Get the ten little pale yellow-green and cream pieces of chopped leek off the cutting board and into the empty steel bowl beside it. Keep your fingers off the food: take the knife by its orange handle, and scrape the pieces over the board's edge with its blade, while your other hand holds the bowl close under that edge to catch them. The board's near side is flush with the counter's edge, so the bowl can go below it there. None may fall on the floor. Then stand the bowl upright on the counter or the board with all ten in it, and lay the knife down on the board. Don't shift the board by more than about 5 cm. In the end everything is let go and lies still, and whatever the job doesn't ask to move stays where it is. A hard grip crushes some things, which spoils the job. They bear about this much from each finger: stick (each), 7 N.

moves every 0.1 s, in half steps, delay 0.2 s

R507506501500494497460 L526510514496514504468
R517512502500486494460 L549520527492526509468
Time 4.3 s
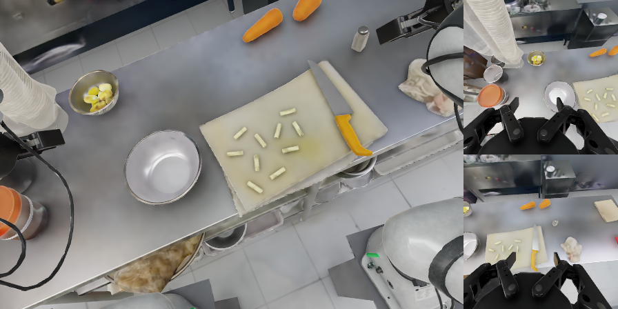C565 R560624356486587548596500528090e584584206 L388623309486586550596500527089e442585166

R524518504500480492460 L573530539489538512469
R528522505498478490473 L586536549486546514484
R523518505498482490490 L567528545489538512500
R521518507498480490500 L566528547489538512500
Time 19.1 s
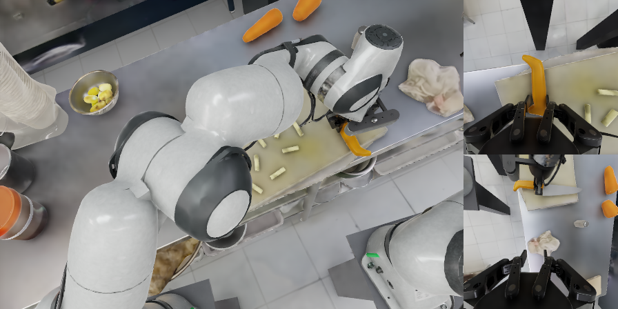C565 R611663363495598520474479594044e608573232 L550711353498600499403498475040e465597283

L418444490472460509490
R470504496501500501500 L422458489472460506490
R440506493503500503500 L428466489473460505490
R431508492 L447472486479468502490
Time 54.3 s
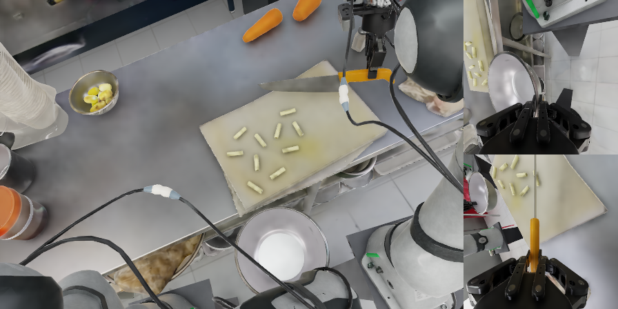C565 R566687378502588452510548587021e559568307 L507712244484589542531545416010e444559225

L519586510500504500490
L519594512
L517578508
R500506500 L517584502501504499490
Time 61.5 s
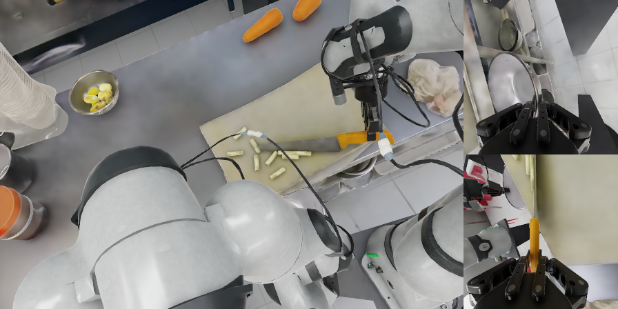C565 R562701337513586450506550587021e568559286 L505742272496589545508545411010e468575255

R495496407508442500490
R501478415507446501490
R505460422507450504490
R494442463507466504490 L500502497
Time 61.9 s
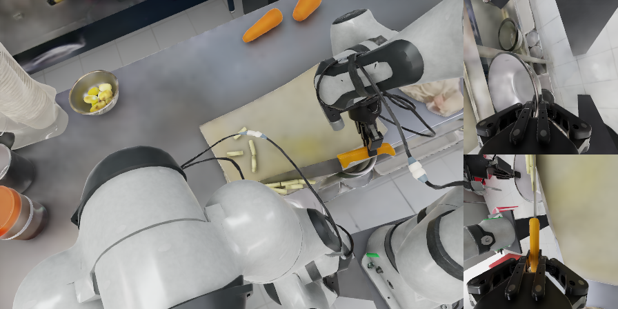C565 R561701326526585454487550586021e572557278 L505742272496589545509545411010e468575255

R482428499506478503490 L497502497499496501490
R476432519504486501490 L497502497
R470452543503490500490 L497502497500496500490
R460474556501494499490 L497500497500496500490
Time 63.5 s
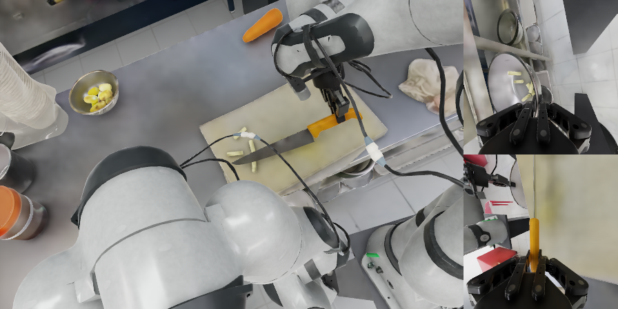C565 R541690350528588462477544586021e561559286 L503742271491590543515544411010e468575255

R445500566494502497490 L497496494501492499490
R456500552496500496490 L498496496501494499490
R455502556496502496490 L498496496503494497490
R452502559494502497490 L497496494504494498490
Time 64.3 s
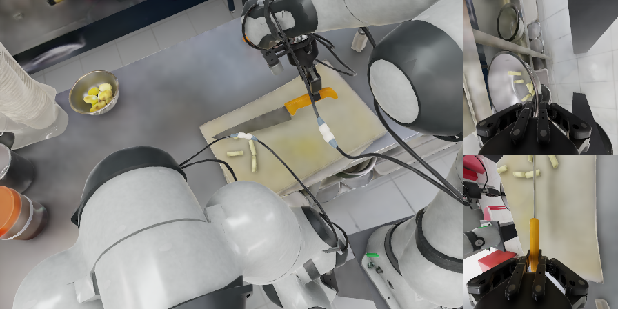C565 R527691368527588461480545587021e548567300 L501742270489590542519543412010e468575255

R466508547 L497494497504494498490
R470508543 L497494497504494498490
R474506533 L499494499504494498490
R482510519 L499494499504494498490
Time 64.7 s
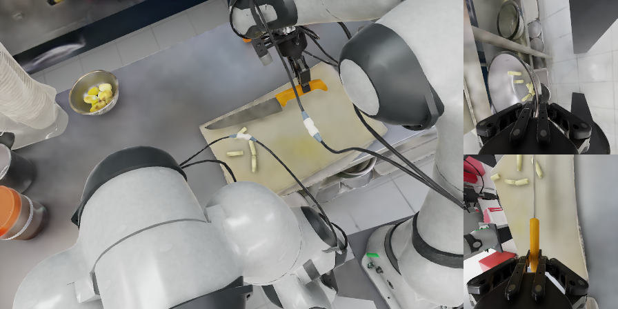C565 R522692376527588460481545587021e543572306 L501743269489590542521543412010e468575255

R489514509 L499494499504496498490
R494516500 L499494499504496498490
R497516497 L499494499504496498490
R497516497 L499494499
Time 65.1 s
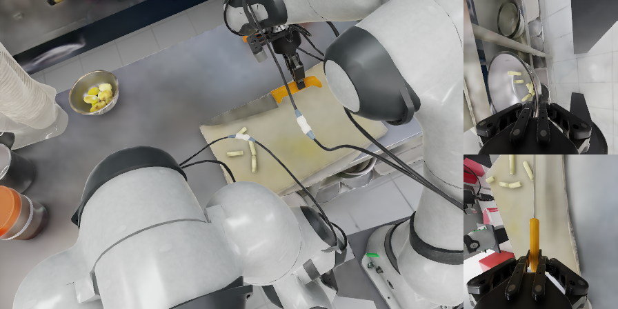C565 R520694380527587460482546587021e540576310 L500743269488590541522543412010e468575255

R496516499 L497494500
R496514502499502501490 L497496500
R494510503 L499496501
R494506503 L499496501
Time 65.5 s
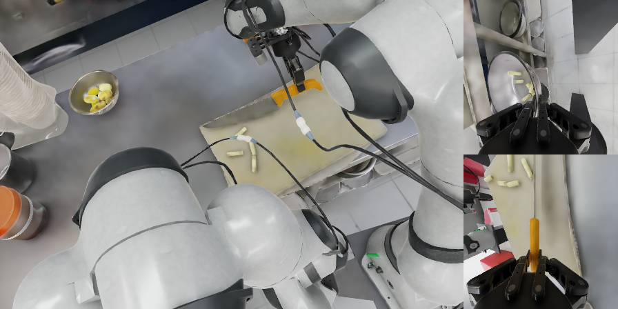C565 R520697379528587458482547586021e539577311 L500742268488590542524544413010e468575254

R494504503 L500496503
R494502503 L500496503
R494502503 L500496503
L500496503
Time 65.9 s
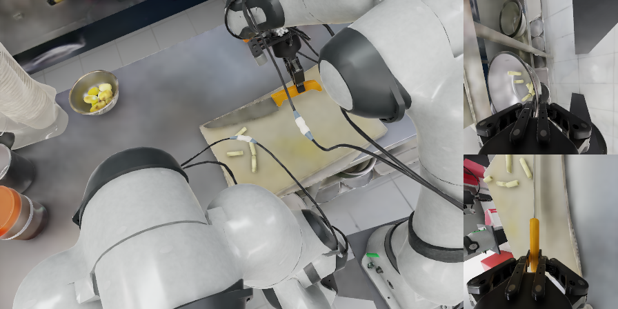C565 R520698379527586458483548586021e539578312 L500742268488590542524544414010e468575254

L499496501
hold
hold
hold
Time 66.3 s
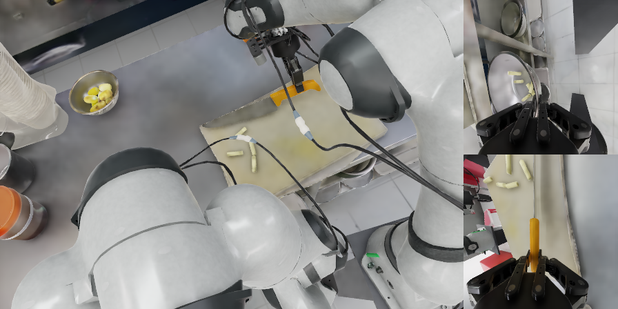C565 R519698380527587458482547586021e539578312 L500742269488590543524544414010e468575254

hold
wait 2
R489498517500486500490 L509502503500506500490
R480498536499474501490 L516502507500512500490
R476502546500468500490 L516502507500512500490
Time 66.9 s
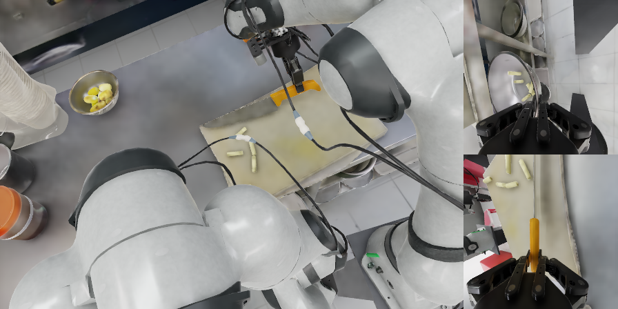C565 R519698380527587458482547586021e539578312 L500742269488590543524545414010e468575254

R481506548500466494490 L516502507500512500490
R497512535503472486490 L514502508500510500490
R508514521504478482490 L514502508500510500490
R518508504502486483490 L514502508501508499490
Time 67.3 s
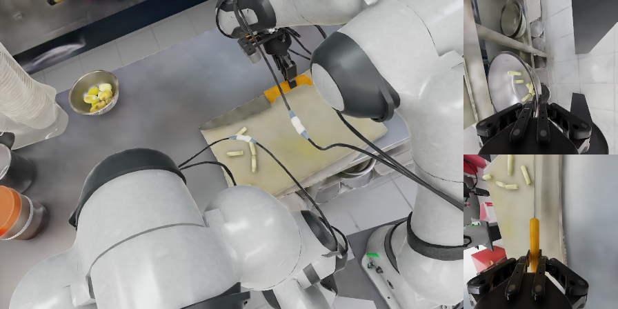C565 R514699385529588462470546584021e537581314 L500742269488590543523545413010e468575254

R521500492501490484490 L510502507
R526492481501492487490 L506504503
R531488471503492489490 L501504499
R536488454503492489490 L500504497
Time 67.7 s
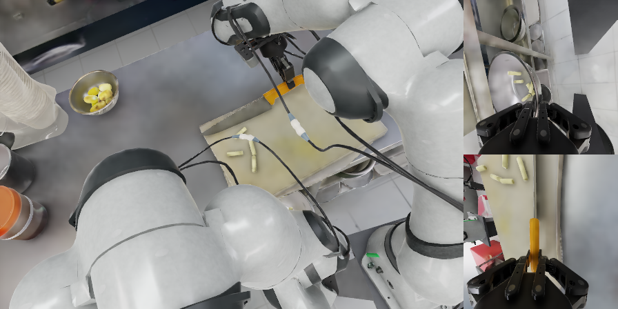C565 R513702386533587464467546582021e534584315 L502741270490589544519545413010e468575254

R540488441503494489490 L500504497
R542486433504494490490 L499504499
R544486428507494490490 L499504499
R545484427507496490490 L499504499
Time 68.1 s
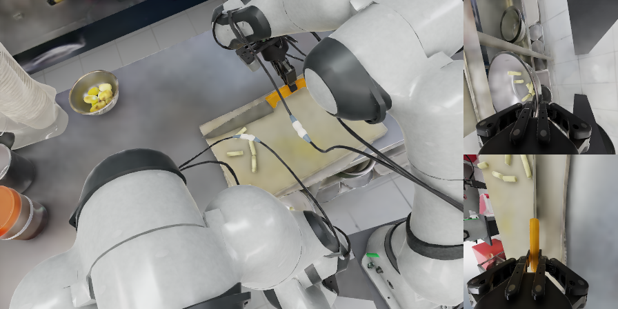C565 R515702383535586463467548581021e535582314 L502741270490589544519545413010e468575254

R544484426507496490490 L500504497
R544484426505496491490 L500504497
R542484427507496493490 L500504497
R544484428507496493490 L500504497
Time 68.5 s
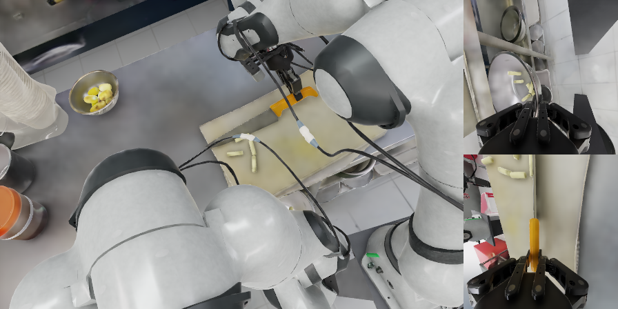C565 R518702375537586463467549581021e537577309 L502741270490589544519545413010e468575254

R544484428507494493490 L500504497
R544484428507494493490 L500504497
R542484427507494493490 L500504497
R542484427507496493490 L500504497
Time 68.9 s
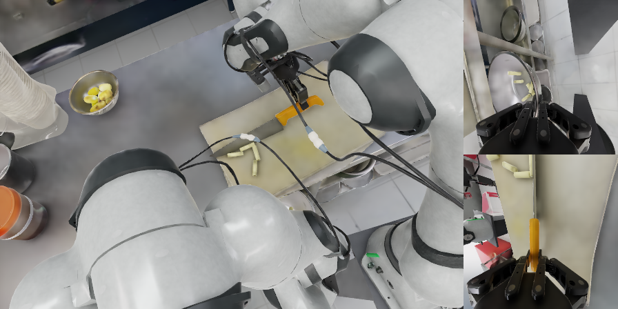C565 R522702367538585463467549581021e540573305 L502741270490589544519545413010e468575254

R542484427508496494490 L499504499
R541484428508496494490 L499504499
R541486428508494494490
R541486428508494494490
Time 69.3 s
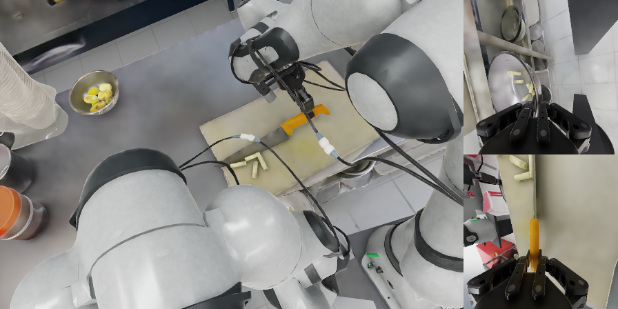C565 R525702360538585464468549581021e543569301 L502741270490589544520545413010e468575254

R541486428508494494490
R541486423508480494490
R541486420508466494490
R542488416508454494490
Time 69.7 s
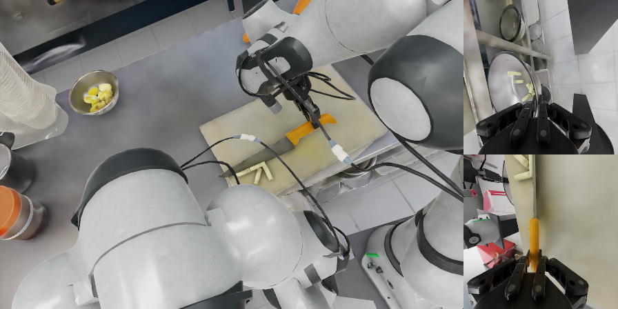C565 R528702351540585465467549581021e547565296 L501742269490589544520545413010e468575254

R543488411507446496490
R546478414507444498490
R549468420504446501490
R539442457504464504490
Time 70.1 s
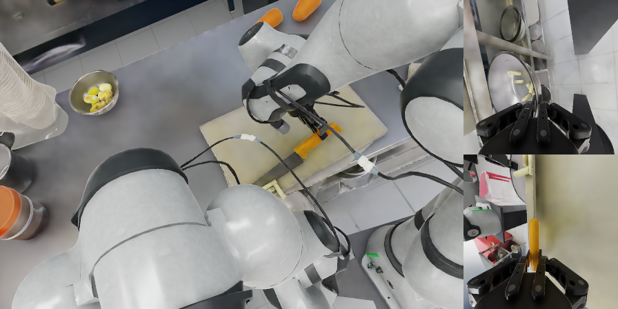C565 R531702343546584472457549576021e551562290 L502742270490589544520545413010e468575254

R528420491504480507490
R519418515504490507490
R515434545502502507490
R511458566500510506490
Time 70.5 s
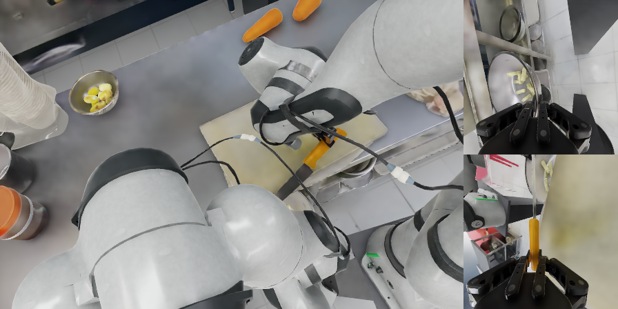C565 R534696336549585482443547567021e560558281 L502742269490589544520545413010e468575254

R506478583499518507490
R506490564496514504490
R496500565493516504490
R490504565492518503490
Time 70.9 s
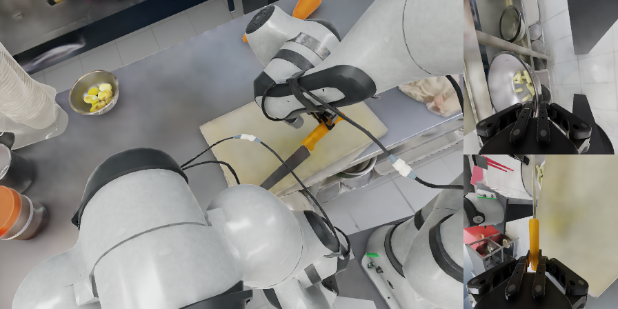C565 R534689346543589482444541572021e563558280 L502742269490589544520545413010e468575254

R486504567493518504490
R489502564492516503490
R493500554493514502490
R495498543493512502490
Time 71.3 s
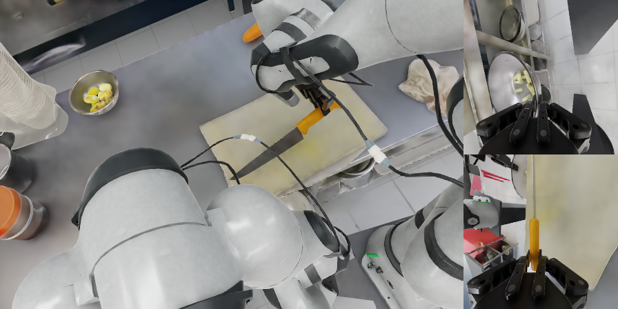C565 R532689356536590477449540577021e559559286 L502742269490589544520545413010e468575254

R496498533494510500490
R498496523494508500490
R500494517494506500490
R502494513494504500490
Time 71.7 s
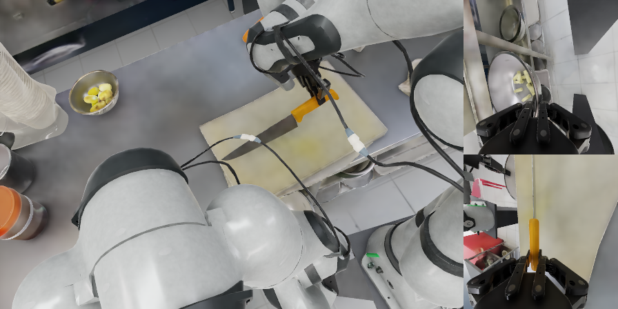C565 R531689363533591475453539579021e555562291 L502742269490589544520545413010e468575254

R502494513494504500490
R503494511494504500490
R502496510494504500490
R504496504493502499490
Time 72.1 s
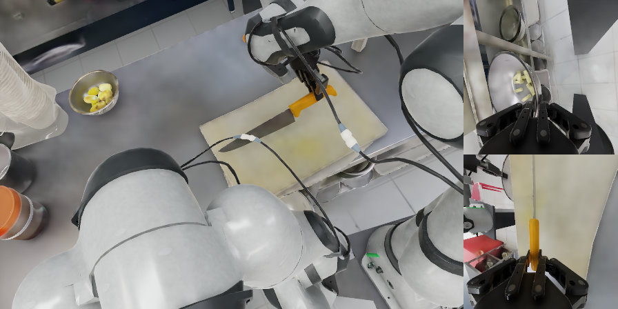C565 R529689367531591473456539581021e553563293 L502742269490589544520545413010e468575254

R506496500493500499490
R506496494494500497490
R507496493
R505496491
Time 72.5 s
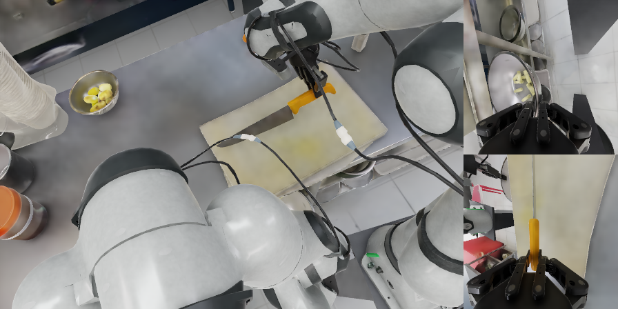C565 R529689369530591472457539582021e552564295 L502742269490589544520545413010e468575254

R505496491
R504496493
R504498496
hold
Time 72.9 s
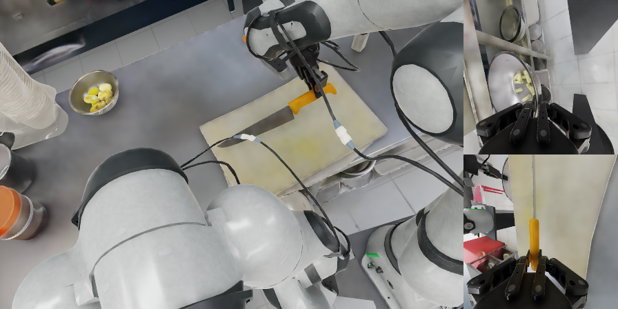C565 R530689368530591471457540581021e552564295 L502742269490589544520545413010e468575254

hold
hold
R496500499
hold
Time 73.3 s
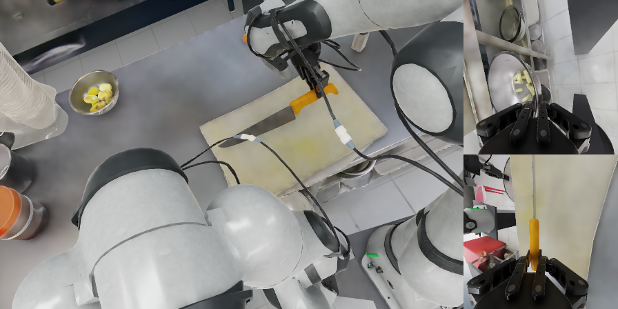C565 R530689368531590470457541581021e552564295 L502742269490589544520545413010e468575254

hold
hold
hold
hold
